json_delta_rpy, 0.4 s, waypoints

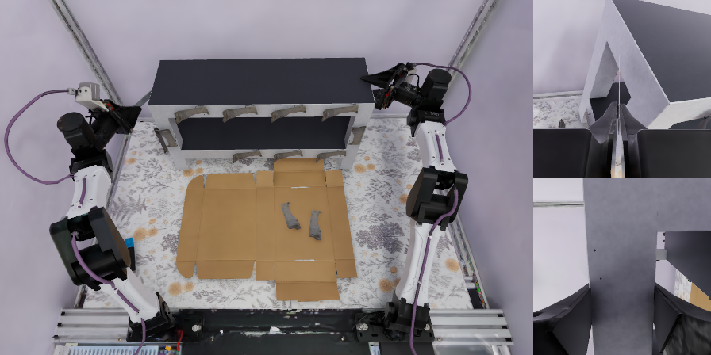R 614 -261 305, 59 81 1, 0 1 -100, 50. L 529 390 315, 94 -34 1, -33 -89 31, 2. Camera -113 9 977, 52 2 -85, 0 -100 -2

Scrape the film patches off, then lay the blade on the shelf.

{"right": {"position": {"x": -0.3, "y": 0.0, "z": -4.2}, "rotation": {"roll": -0.6, "pitch": 0.7, "yaw": 0.1}, "grip": 0.10}, "left": {"position": {"x": -12.7, "y": -2.2, "z": -6.9}, "rotation": {"roll": 9.0, "pitch": -2.9, "yaw": -1.0}, "grip": 0.00}}
